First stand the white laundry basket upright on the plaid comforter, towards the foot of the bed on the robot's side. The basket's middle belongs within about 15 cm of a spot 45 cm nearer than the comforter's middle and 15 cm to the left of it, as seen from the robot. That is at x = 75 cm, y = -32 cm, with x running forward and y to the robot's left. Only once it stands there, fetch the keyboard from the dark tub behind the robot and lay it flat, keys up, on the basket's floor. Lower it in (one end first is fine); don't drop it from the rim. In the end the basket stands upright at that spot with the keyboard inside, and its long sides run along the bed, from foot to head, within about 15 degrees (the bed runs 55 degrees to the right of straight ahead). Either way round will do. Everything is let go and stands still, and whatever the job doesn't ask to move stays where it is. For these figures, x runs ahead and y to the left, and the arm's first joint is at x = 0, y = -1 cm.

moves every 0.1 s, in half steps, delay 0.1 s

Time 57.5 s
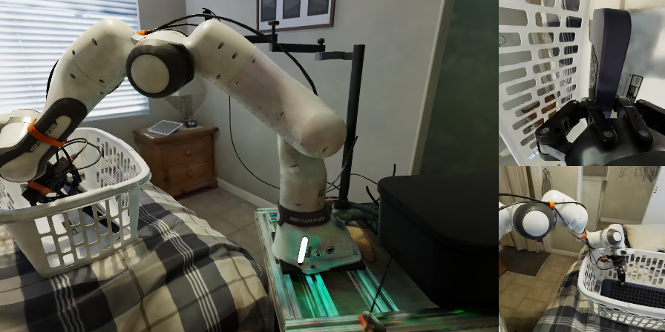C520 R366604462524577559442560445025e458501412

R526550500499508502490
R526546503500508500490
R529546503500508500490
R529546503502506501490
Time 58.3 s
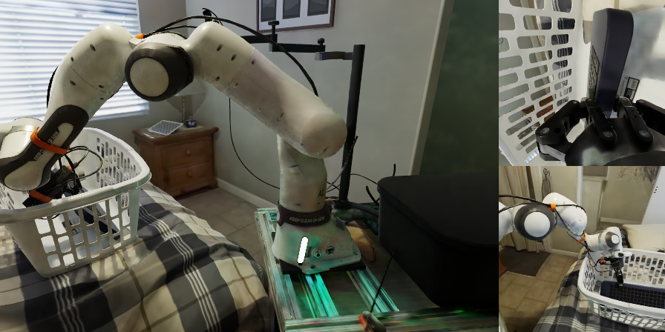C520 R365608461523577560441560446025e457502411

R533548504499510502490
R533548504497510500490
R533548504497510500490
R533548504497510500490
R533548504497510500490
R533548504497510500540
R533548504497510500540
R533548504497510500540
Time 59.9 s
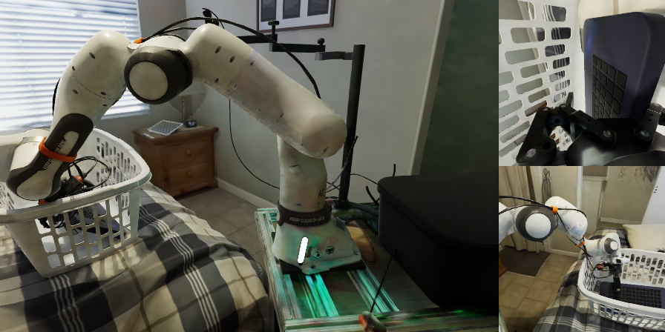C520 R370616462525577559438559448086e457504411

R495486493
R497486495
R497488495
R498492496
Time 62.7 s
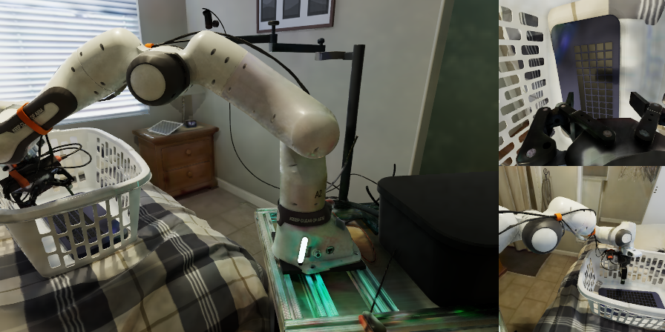C520 R356604453521593531429536439086e456505420

R567372501495494509500
R578378497494496508500
R582380492491496508500
R584382489489496507500
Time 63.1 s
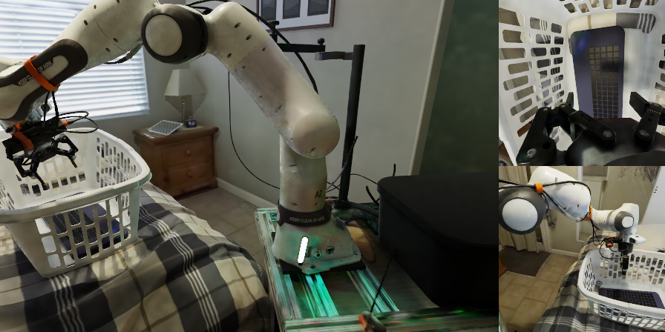C520 R363581453517594528428532438086e467486420

R587382486488498505500
R584390483486498504500
R578398484486500504500
R556440489492500504500
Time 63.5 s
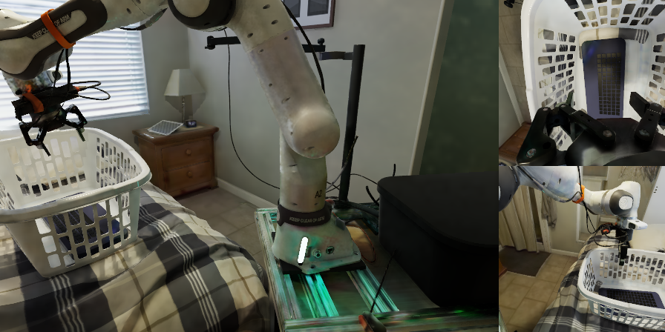C520 R373560452514596524428526436086e480472420

R535478495495500503500
R518512500
R507528501
R499530502
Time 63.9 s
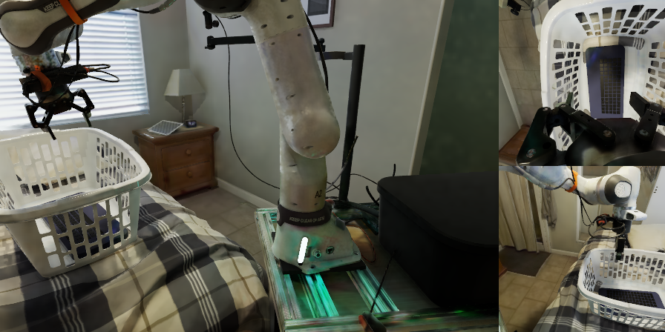C520 R379551451513597521427524436086e488466421

R493524502
R487518503
R487512503
R489508504
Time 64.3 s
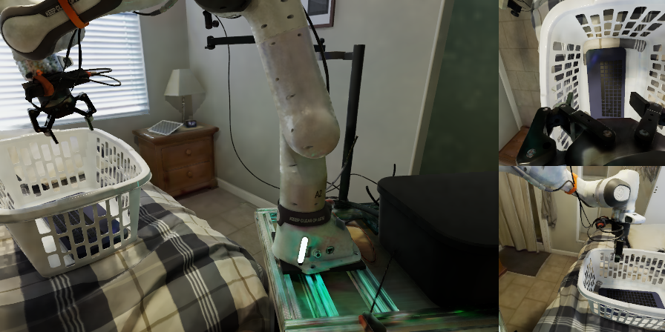C520 R380554450513597521428524435086e488466421

R492504504
R493502505
R495502503
R496500502
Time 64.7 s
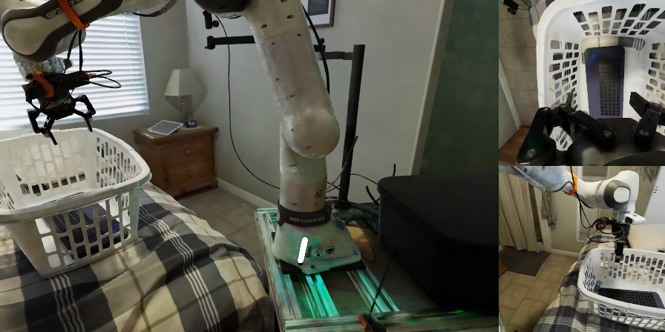C520 R379555451512597521427523435086e488466421

hold
hold
hold
hold
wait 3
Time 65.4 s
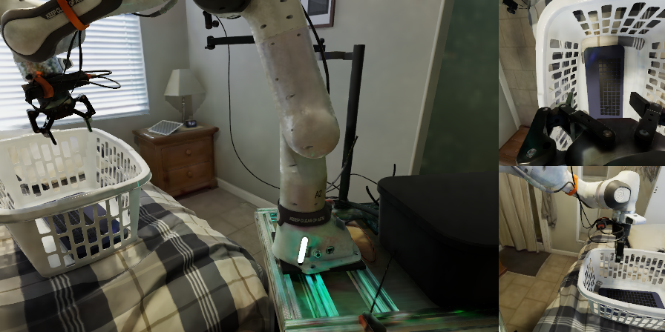C520 R378555451512597521427523435086e487466421

hold
hold
hold
hold
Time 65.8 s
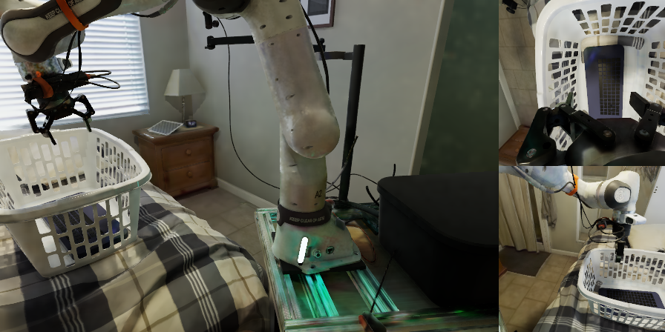C520 R378555451512597521427523435086e487466421

hold
hold
hold
hold
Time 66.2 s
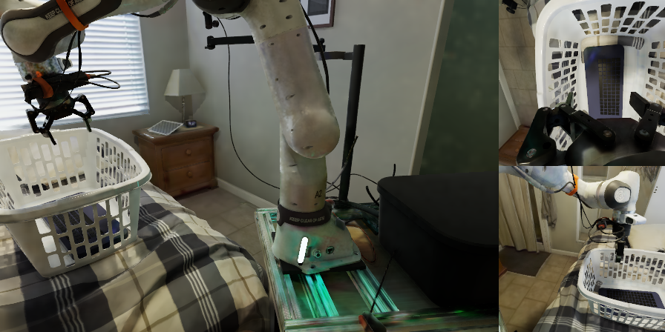C520 R378555451512597521427523435086e487466421

done
